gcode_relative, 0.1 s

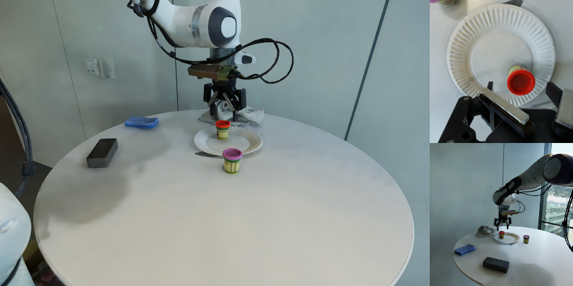R 634 -104 78, 2 -3 -100, 26 97 -2, 87. Camera -62 -350 346, 84 33 -44, 38 -92 3

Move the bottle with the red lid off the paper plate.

G91 G1 X0.0 Y0.0 Z0.0 A0.0 B0.0 C0.0 S87.6
